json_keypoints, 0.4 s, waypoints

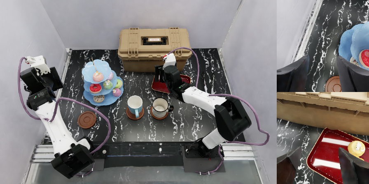R 406 -100 172, 92 18 -33, 19 -98 -2, 66. L 277 443 286, 84 27 -48, 31 -95 1, 49. Camera -184 20 947, 51 2 -86, -1 -100 -3
{"right": {"points": [295.2, -121.6, 211.7, 398.0, -57.4, 172.2, 414.2, -142.2, 170.8]}, "left": {"points": [176.4, 411.2, 343.1, 287.4, 410.2, 286.0, 266.2, 476.1, 285.5]}}

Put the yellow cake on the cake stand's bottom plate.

{"right": {"points": [332.3, -169.8, 151.1, 441.3, -119.0, 108.5, 447.4, -205.7, 109.4]}, "left": {"points": [176.4, 411.1, 343.0, 287.6, 409.6, 286.1, 266.2, 476.4, 285.6]}}
